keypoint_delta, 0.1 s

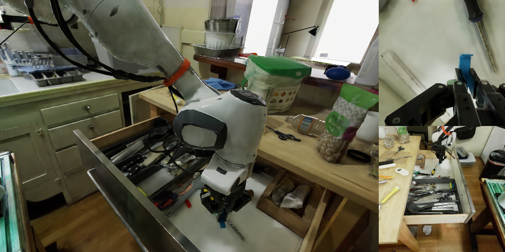R 113 448 330, -1 100 0, 99 1 12, 12. Camera 335, 3 47 88, 100 -6 0

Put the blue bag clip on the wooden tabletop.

R507468531513501499488501500
